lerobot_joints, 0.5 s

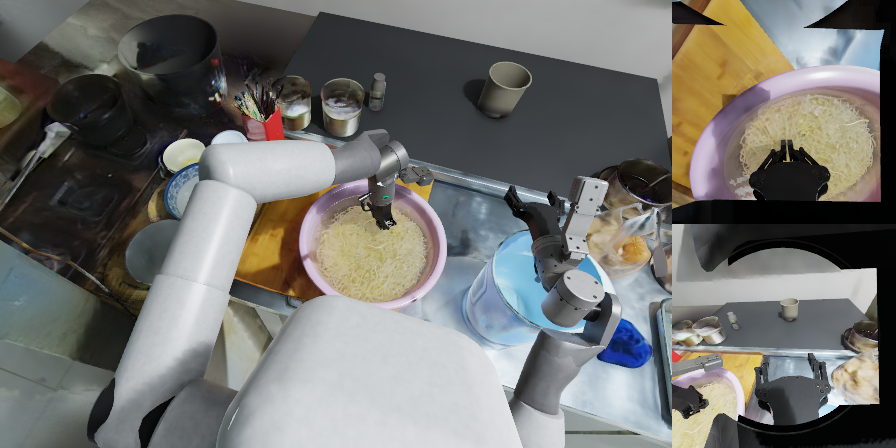R joints 11 9 3 -115 9 52 9, 575 -219 256, 95 16 -26, 17 -99 -1, 72. L joints -98 7 131 -56 -122 58 -3, 523 58 54, 5 -10 -99, -64 -77 4, 3. Camera 47 30 861, 47 15 -87, 32 -95 1
{"right_j1.pos": 11.0, "right_j2.pos": 9.2, "right_j3.pos": 3.4, "right_j4.pos": -115.0, "right_j5.pos": 8.5, "right_j6.pos": 52.3, "right_j7.pos": 9.1, "right_grip.pos": 100, "left_j1.pos": -98.5, "left_j2.pos": 6.6, "left_j3.pos": 130.7, "left_j4.pos": -55.8, "left_j5.pos": -121.8, "left_j6.pos": 57.9, "left_j7.pos": -3.3, "left_grip.pos": 5}

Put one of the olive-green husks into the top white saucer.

{"right_j1.pos": 11.0, "right_j2.pos": 9.2, "right_j3.pos": 3.4, "right_j4.pos": -115.0, "right_j5.pos": 8.5, "right_j6.pos": 52.3, "right_j7.pos": 9.1, "right_grip.pos": 100, "left_j1.pos": -102.3, "left_j2.pos": 7.6, "left_j3.pos": 130.0, "left_j4.pos": -58.2, "left_j5.pos": -123.7, "left_j6.pos": 60.5, "left_j7.pos": -2.9, "left_grip.pos": 3}
